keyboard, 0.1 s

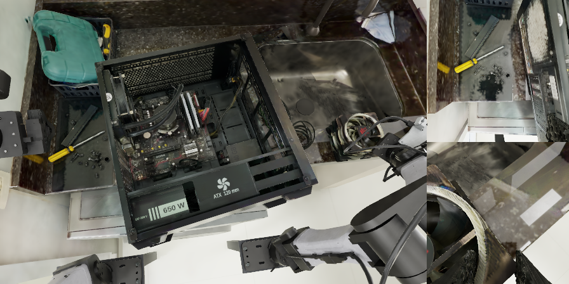R 553 652 257, 33 75 58, 83 6 -55, 32. L -301 434 173, -3 89 45, 99 -3 13, 94. Camera 739, 7 93 36, 100 -8 0

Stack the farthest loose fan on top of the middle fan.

R> f3 x32
